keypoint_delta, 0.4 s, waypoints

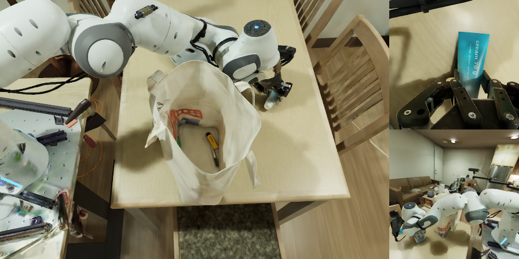R 294 856 565, 38 93 -3, 83 -35 -44, 38. Camera 876, 0 89 45, 100 0 0

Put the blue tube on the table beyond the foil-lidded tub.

R500500500527489487474511515
